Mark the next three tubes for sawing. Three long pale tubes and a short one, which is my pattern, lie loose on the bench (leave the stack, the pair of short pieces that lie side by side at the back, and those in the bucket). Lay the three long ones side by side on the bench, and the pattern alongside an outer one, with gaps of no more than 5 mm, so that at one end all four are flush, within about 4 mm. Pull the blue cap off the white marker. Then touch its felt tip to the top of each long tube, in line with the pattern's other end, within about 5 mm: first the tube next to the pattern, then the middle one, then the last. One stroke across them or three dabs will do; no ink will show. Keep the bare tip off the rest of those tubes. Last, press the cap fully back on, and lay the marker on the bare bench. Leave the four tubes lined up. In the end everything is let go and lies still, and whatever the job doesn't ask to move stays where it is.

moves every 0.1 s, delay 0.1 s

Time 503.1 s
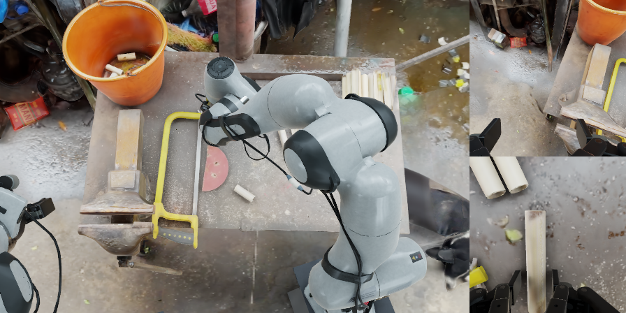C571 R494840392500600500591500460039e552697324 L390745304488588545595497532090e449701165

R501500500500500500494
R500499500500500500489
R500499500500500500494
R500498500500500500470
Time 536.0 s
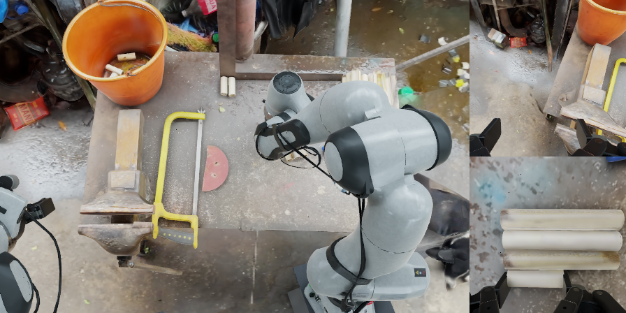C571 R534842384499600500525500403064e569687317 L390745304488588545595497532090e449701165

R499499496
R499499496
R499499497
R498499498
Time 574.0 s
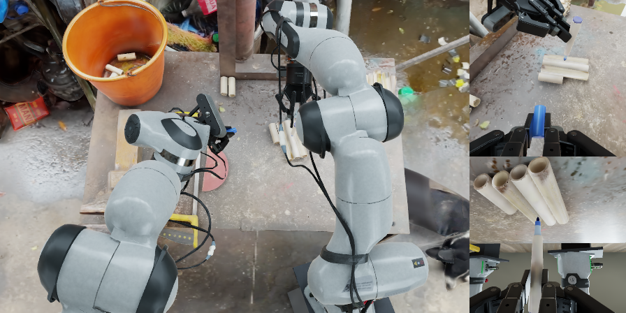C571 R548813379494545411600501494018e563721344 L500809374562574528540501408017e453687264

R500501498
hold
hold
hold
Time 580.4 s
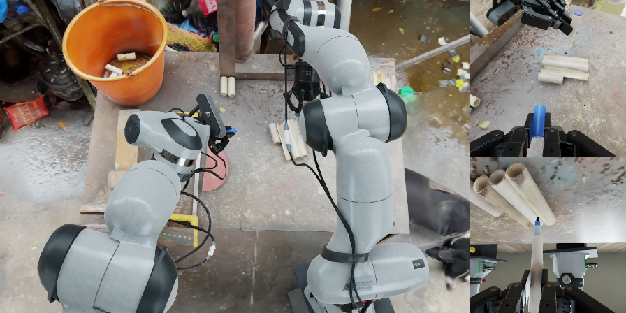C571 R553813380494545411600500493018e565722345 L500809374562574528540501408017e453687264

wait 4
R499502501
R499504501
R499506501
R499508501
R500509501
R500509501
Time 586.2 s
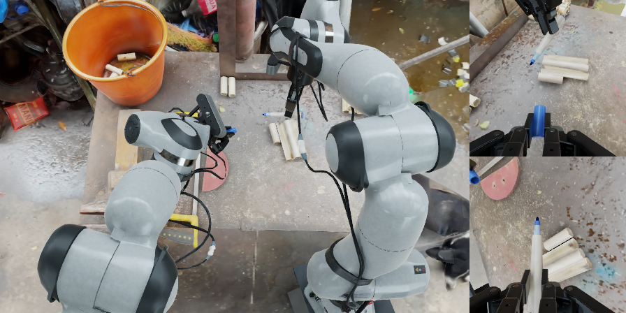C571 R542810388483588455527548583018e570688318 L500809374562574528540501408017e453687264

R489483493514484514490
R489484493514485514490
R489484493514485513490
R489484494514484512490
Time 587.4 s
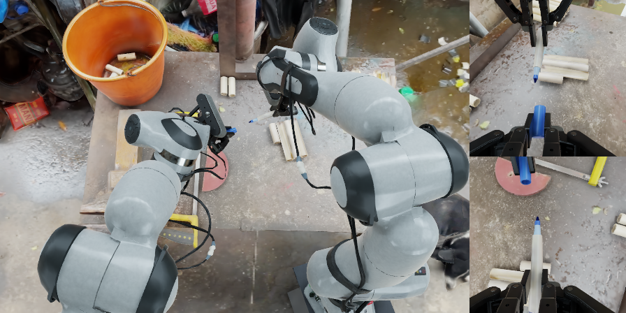C571 R532810389475595484466507594018e569679303 L500809374562574528540501408017e453687264

R486488488501499507490
R487487489501500507490
R487487489500500507490
R490487490500501506490
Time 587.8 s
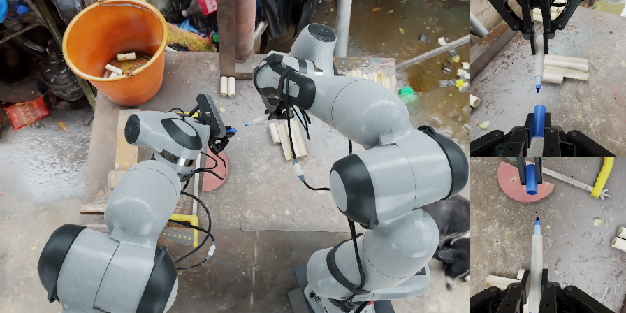C571 R528811387472595485461503592018e569679302 L500809374562574528540501408017e453687264

R490487491500501506490
R489487491500501506490
R490486491500502506490
R491486492499502505490
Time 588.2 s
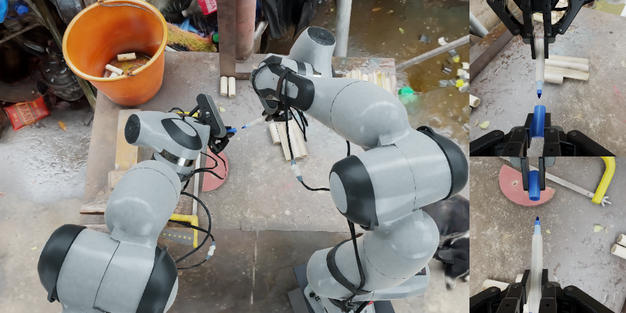C571 R526812387470594485459501591018e569679302 L500809374562574528540501408017e453687264

R492486492499502505490
R493485493499503504490
R494485493499503504490
R495485493499503504490
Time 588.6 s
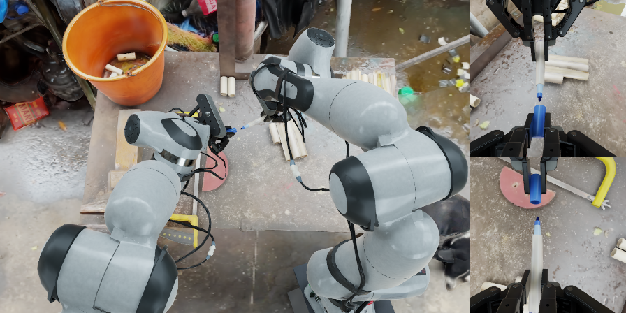C571 R525812386470594486458500591018e569679301 L500809374562574528540501408017e453687264

R495485493499503504490
R495486494498503504490
R497487494498503503490
R498490494498502502490
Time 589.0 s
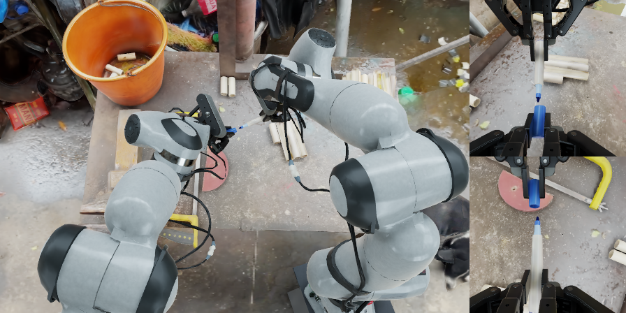C571 R524810386468594486459499591018e569678300 L500809374562574528540501408017e453687264

R500494496
R501498498
hold
R500503501
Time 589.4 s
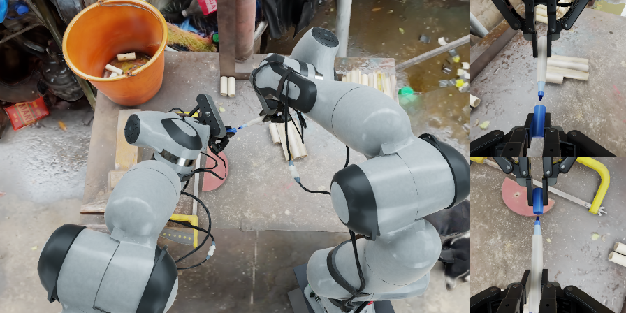C571 R524807384466593486461500592018e569677298 L500809374562574528540501408017e453687264

R499503501
R499502502
R498502502
R499502502
R499502502
R499502502
R499502502
R499504503
R498506503
R498505503
R498504504
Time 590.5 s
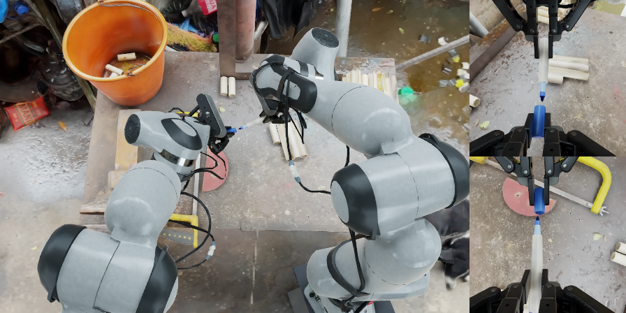C571 R524808384466593485461501592018e569677298 L500809374562574528540501408017e453687264

R498503504
R499501505
R497501505
R496501504
R495501504
R494501503
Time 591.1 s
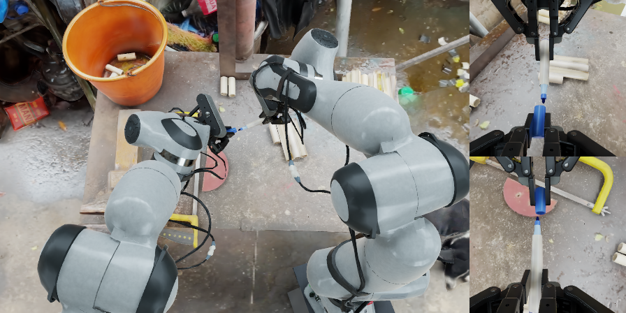C571 R524809383466593484460501592018e569677298 L500809374562574528540501408017e453687264

R494500503
R494500503
R494500502
R494500502
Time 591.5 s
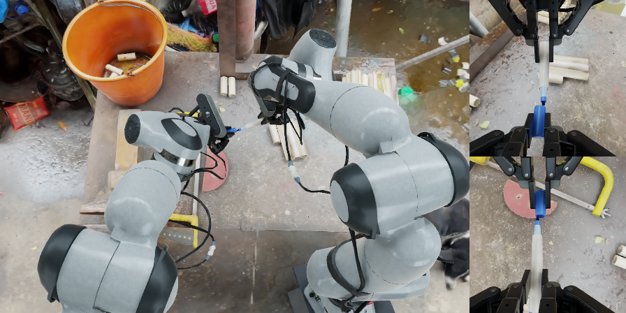C571 R523809383466593484460501592018e569677298 L500809374562574528540501408017e453687264

R493500502
R492500501
R493500501
R493500501
R494500500
R494500500
R494501500
R494501500 L502500499
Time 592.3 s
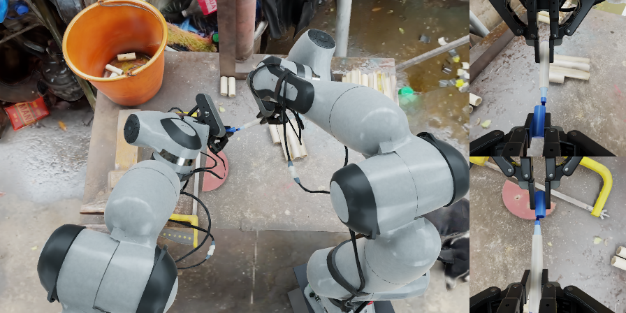C571 R522809383466593485460500592018e568677298 L499809374561574528540502409017e453687264

R495501500 L503500499
R496501500 L504500498
R497500499 L505500498
R498500500 L505500498
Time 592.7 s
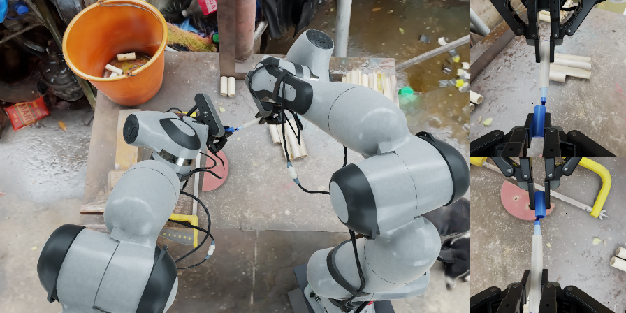C571 R521809383466593485461500592018e568678299 L498809374561574529541502409017e453687264

R498500500 L506499499
R498499500 L506499499
R498499500 L506499499
R498499500 L506499499
R498499500 L506499499
R498499500 L506499499
R498499500 L506499499
L506499499
R499500502 L506499499
R500500504 L506499499
R501500506 L506499499
R502500509 L506499499
R501500508 L505499499
R500500508 L503499500
R503500508 L497499503
R505499509 L495499503
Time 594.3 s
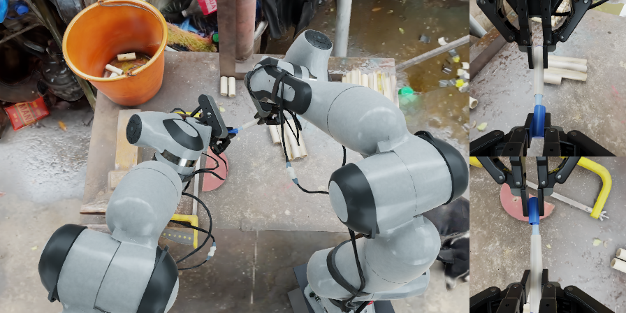C571 R520809383466593485461501592018e568678299 L501809374562574527539501408017e454688264

R504499509 L495499503
R503499508 L495499503
R502499506 L496500502
R501500505 L496500501
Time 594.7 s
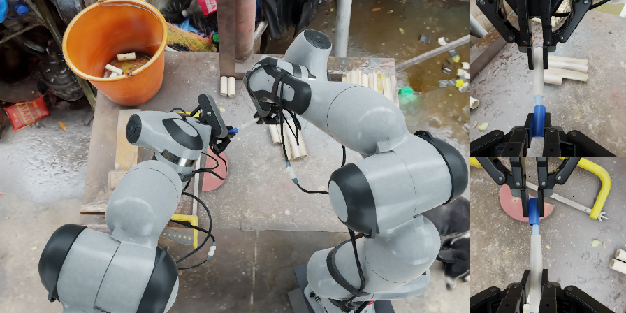C571 R520809383466593485461500592018e568678299 L500809374562574528540501408017e454688264

R501500503 L497501501
R500500503 L497501500
R500500502 L498501500
R499500501
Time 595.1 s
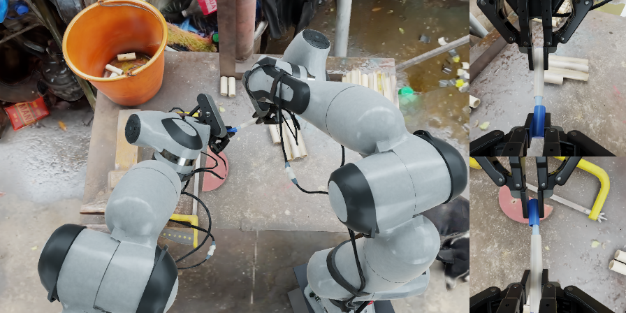C571 R519809383466593485461500592018e568678299 L500809374562574528540501408017e453688265

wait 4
R498500499500499501490
R495500498500499502490 L501500499500500498490
R493500498499499503490
R492499497499499503490 L501499500501500497490
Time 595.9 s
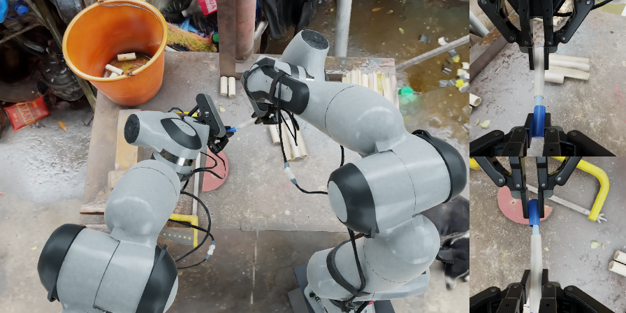C571 R518809383466593485461500592018e568678299 L499809374562574528540501409017e453688265

R491499497499499503490 L503499499501501497490
R493498498 L504499498
R489498496 L510499501
R483498494 L517499504
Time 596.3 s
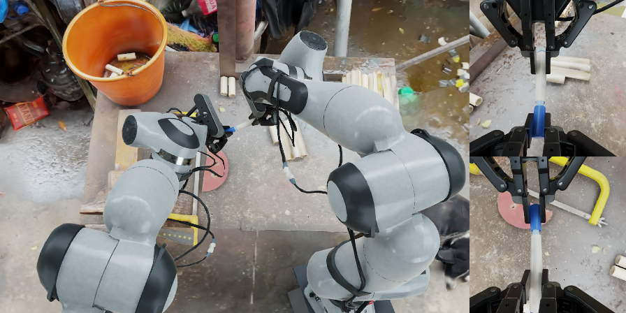C571 R517809382465592485462501592018e567678300 L499809375563573529541501409017e453688265

R476497491 L524499507
R470497488 L531499510
R464497485 L539499512
R459496481 L546498514
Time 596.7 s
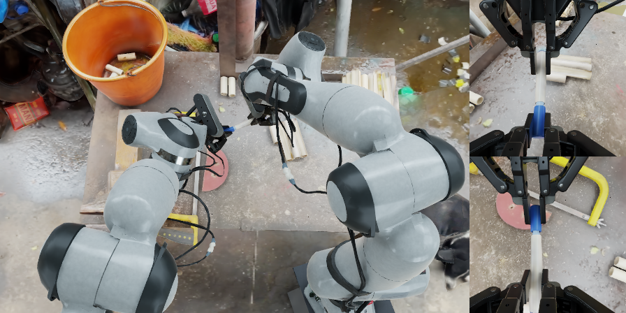C571 R515810383465592485461500592018e567678300 L498810375562573529541502409017e453688265

R463496482 L545497512
R465495479498498502490 L546494509500501496490
R465495478497498502490 L546491508500501496490
R465495478497498502490 L545489507500501495490
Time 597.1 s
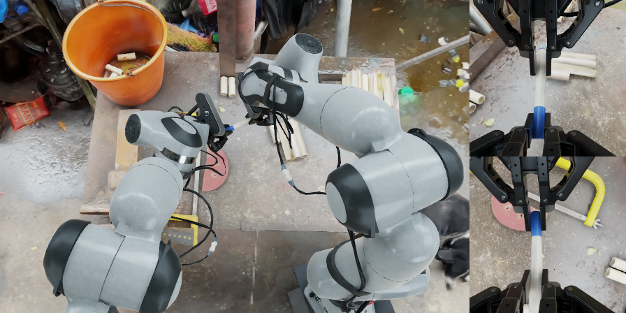C571 R514810384465593488462498593018e567678300 L498812377560574530541503409017e455689267

R474495482497498502490 L537487504500501495490
R481495484497498502490 L531486501500501495490
R486495486497498502490 L526486499500501495490
R486495487497498502490 L525486498500501495490
R490495488497498502490 L521486497500501495490
R494495490497498502490 L518486495500502495490
R496495491497498502490 L515486494500502495490
R499495493497498502490 L512486494500501495490
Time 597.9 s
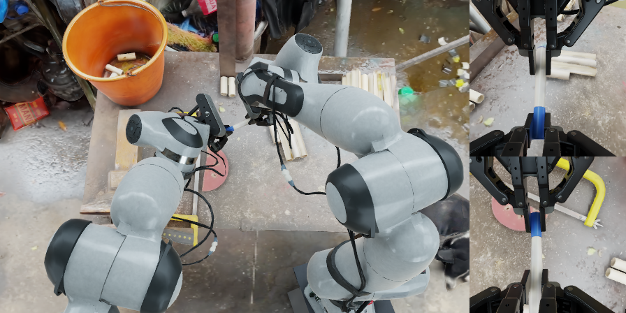C571 R514810383465593487462499593018e567678300 L498812376560574529541503409017e455690267

R501495495497498502490 L509485493500501495490
R503495496498498502490 L506485493500501496490
R504495498498498502490 L503485493501501496490
R504495498499498502490 L503486493501501497490
